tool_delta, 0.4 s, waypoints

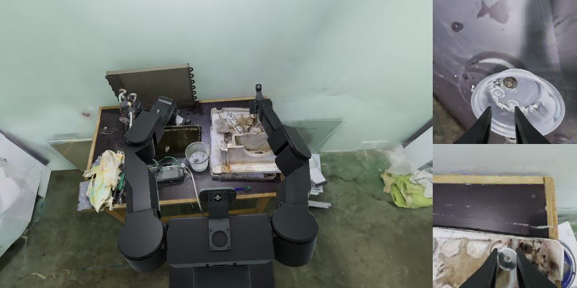R 186 1119 830, -4 84 55, 100 0 8, 19. L -243 1132 736, -1 98 17, -30 16 -94, 24. Camera 1198, -2 88 48, 100 2 0

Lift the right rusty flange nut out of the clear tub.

R495498505500500500481 L500502505499499500501
